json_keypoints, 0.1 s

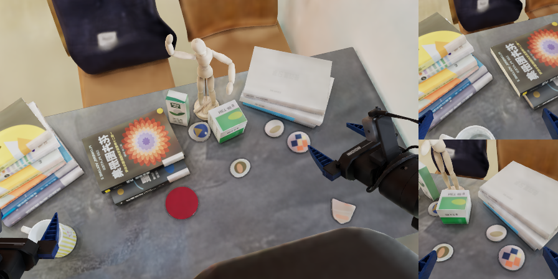R 339 -307 252, 79 24 -57, 27 -96 -3, 101. L 336 325 249, 78 -19 -59, -26 -97 -4, 101. Camera 141 15 902, 37 -10 -92, -26 -97 0
{"right": {"points": [245.2, -335.5, 320.9, 323.2, -248.5, 254.4, 355.6, -365.0, 250.2]}, "left": {"points": [242.2, 347.5, 320.3, 320.6, 266.6, 246.9, 351.8, 383.5, 251.2]}}

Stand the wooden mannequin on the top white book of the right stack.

{"right": {"points": [251.0, -334.3, 320.6, 329.3, -249.5, 255.2, 361.3, -357.8, 250.7]}, "left": {"points": [242.1, 351.5, 314.8, 319.7, 270.0, 241.4, 351.1, 386.8, 244.6]}}
